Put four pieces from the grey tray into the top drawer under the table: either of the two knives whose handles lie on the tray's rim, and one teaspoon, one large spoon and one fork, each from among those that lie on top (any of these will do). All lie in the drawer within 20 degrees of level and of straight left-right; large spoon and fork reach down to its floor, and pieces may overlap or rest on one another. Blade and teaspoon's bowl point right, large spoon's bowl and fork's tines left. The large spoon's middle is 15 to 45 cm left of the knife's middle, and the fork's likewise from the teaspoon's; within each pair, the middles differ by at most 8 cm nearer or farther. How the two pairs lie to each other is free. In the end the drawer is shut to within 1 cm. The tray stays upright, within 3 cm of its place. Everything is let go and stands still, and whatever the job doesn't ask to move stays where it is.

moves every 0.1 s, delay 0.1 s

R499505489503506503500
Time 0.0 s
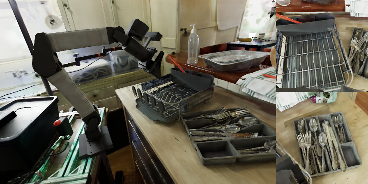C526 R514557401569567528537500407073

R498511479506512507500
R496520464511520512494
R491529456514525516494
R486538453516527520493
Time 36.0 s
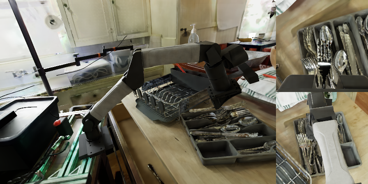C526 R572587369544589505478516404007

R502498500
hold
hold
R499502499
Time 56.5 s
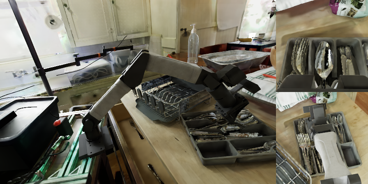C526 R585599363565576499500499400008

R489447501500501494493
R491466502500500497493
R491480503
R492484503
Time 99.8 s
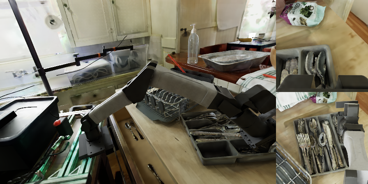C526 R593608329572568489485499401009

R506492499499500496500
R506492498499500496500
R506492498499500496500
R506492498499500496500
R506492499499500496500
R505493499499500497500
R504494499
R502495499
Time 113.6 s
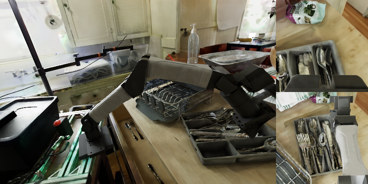C526 R587599337563576483476498403000

hold
R503497500
R505495500
R505494499
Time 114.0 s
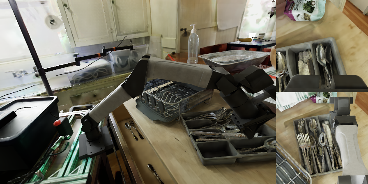C526 R586600337561578483476498403000

R506493499499500496500
R507493499499500496500
R507493499499500496500
R507492499499500496500
R506493499499500497500
R505494500
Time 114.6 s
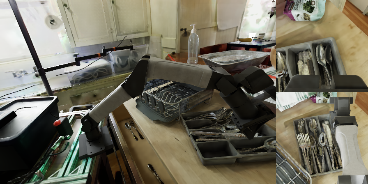C526 R586600337561577483476498403000

R504495500
R503495500
R505494499500497498514
R506492498500495497512
R509493496500490495512
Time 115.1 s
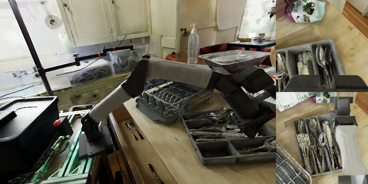C526 R587599336562576483476498403008

R510496494500486495500
R511499493500482494500
R512502490500481494500
R513505490500480494500
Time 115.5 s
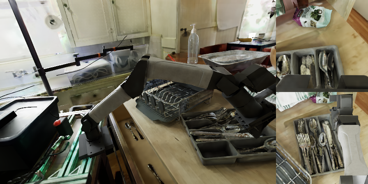C526 R590596335569572491489498401013

R513510492500480494500
R510515496500483496500
R507518499500485498500
R505517501500489499500
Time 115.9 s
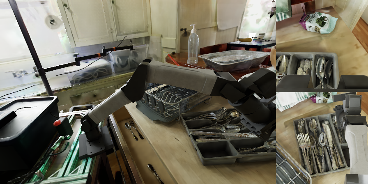C526 R593597332573568500502498400013

R504515501500492499500
R503513500501495499500
R502513499501496500500
R499515498501497501500
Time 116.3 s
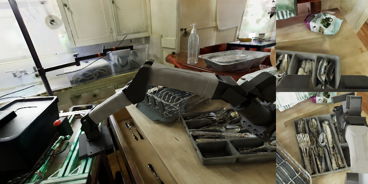C526 R595598333575566505509497400013

R498517498501498502500
R497517497501498503500
R496518498501498503500
R496518498501498503500
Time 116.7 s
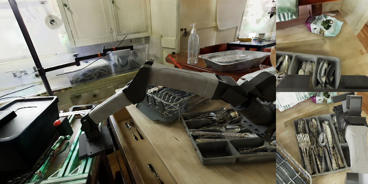C526 R595598333575565505509497400013

R496518498501499503500
R496517498501499503500
R496515499501499503500
R497509500
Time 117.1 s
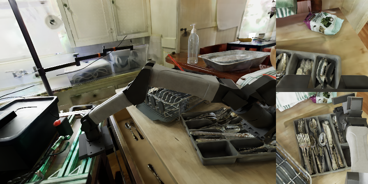C526 R595601332575566506510498401013

R498502501
R499498501
R500497501
R500496501
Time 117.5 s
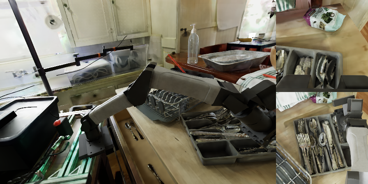C526 R594603332573567507511499401013

R500496501
R500496501
R500496501
R500497501
R500497500
R500497500
R499497500
R498498500
R497501500
R498501500
R501498500
R504492499499500496500
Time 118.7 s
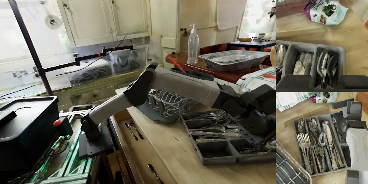C526 R592607333571570508511500401013

R506491498499501495500
R506491498499501495500
R505490498499501496500
R504491497498501496500
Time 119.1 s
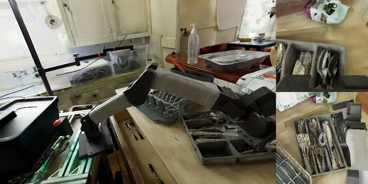C526 R592609333571570508511500401013

R504491497498501497500
R504491497498501497500
R504491497499501497500
R503491496499501497500
